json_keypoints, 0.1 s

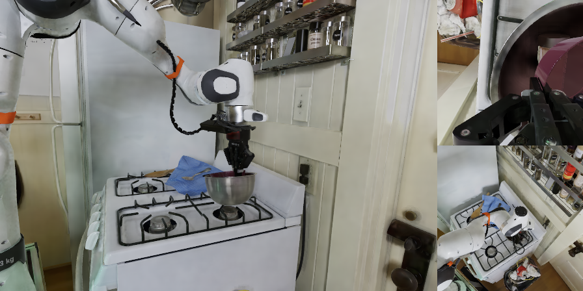R 587 -124 123, 2 -3 -100, 15 99 -3, 3. Camera 62 -640 340, 64 75 -16, 76 -65 4
{"arm": {"points": [585.0, -120.4, 243.4, 585.3, -135.3, 123.8, 588.8, -112.4, 123.2]}}

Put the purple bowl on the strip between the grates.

{"arm": {"points": [582.1, -119.8, 286.6, 581.5, -133.0, 166.9, 584.6, -113.0, 166.3]}}
